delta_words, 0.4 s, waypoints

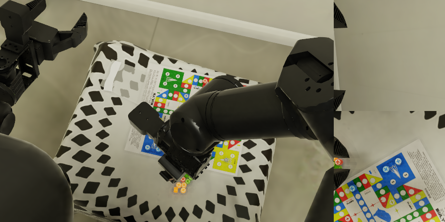R 27 931 216, -2 100 2, 69 0 72, 18. L -219 784 554, 37 27 89, 92 0 -39, 94. Camera 967, 0 93 36, 100 0 0

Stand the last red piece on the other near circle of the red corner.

R left 4 down 1 tipnear 1 tipright 1 open 1
